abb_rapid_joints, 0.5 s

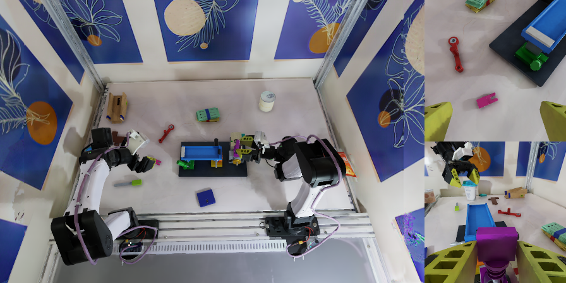R joints 7 102 19 84 -68 0, 282 -115 140, 26 97 1, 96 -26 2, 34. L joints 11 62 43 -43 39 51, 260 249 142, 47 -55 -69, -75 -66 1, 85. Camera -169 -15 949, 51 1 -86, -2 -100 -2
T_ROB_R: MoveAbsJ [7.1,101.5,18.8,84.4,-67.8,0.4], vmax, fine, tool0;
T_ROB_R: g_MoveTo 33.9;
T_ROB_L: MoveAbsJ [11.4,62.4,42.9,-43.0,39.5,51.0], vmax, fine, tool0;
T_ROB_L: g_MoveTo 84.9;

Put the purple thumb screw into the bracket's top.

T_ROB_R: MoveAbsJ [7.6,102.0,18.2,84.9,-67.4,0.6], vmax, fine, tool0;
T_ROB_R: g_MoveTo 0.0;
T_ROB_L: g_MoveTo 85.4;
